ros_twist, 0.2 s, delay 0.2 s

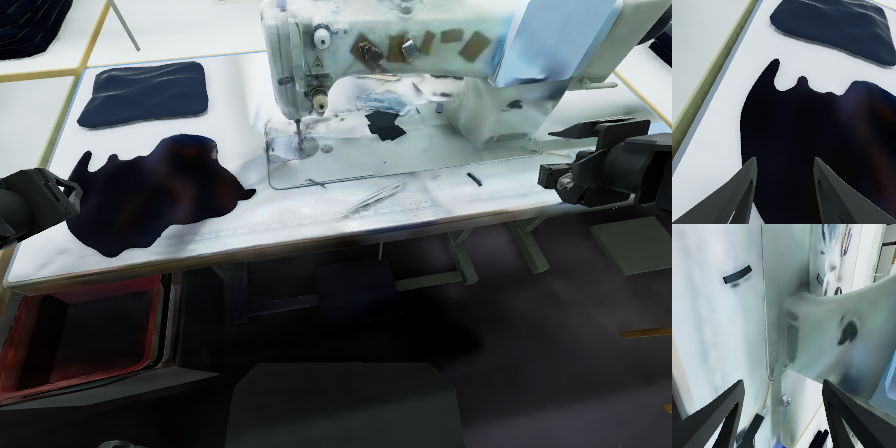R 535 -304 83, 76 20 -62, 61 11 79, 59. L 465 421 70, 72 18 -67, 40 -90 19, 44. Base. Camera 220 27 420, 50 0 -87, 0 -100 0

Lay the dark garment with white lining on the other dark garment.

right_twist: {linear: {x: 0.000, y: 0.000, z: 0.000}, angular: {x: 0.00, y: 0.00, z: 0.00}}
right_gripper: {position: 0.059}
left_twist: {linear: {x: -0.003, y: 0.034, z: -0.016}, angular: {x: -0.04, y: -0.02, z: 0.13}}
left_gripper: {position: 0.045}
cmd_vel: {linear: {x: 0.000, y: 0.000}, angular: {z: 0.00}}
